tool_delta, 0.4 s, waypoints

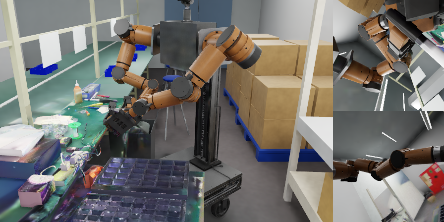R -227 623 1699, 20 -45 -87, -2 -89 45, 8, tips -97 -82 140, -88 -102 140, -51 -98 131, -38 -91 42, -19 -109 34. L -333 614 1692, -18 -34 92, -21 93 31, 10, tips -99 82 141, -88 101 137, -54 104 133, -37 91 42, -18 109 35. Base. Camera 766, 0 34 94, 100 0 0

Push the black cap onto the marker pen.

R496500500500501497499t500500500i500500500m500500500r500500500l500500500 L500500500500500500498t500500500i500500500m500500500r500500500l500500500 B500500500
